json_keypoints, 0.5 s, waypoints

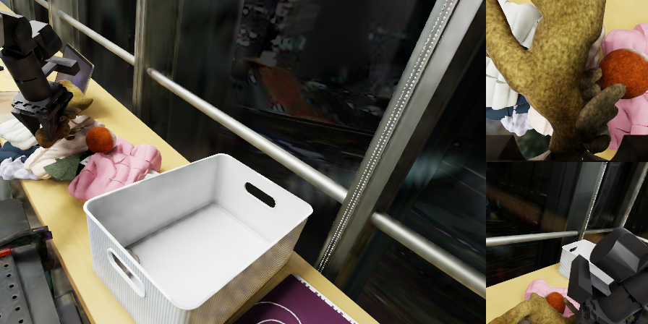R 381 363 153, 31 26 -92, 69 -72 3, 33. Camera 310 -412 551, 59 64 -48, 79 -57 21
{"arm": {"points": [344.4, 332.3, 263.2, 362.6, 382.2, 152.3, 399.5, 343.6, 153.9]}}

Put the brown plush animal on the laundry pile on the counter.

{"arm": {"points": [349.6, 346.1, 246.8, 381.0, 389.7, 139.0, 395.0, 375.4, 139.2]}}
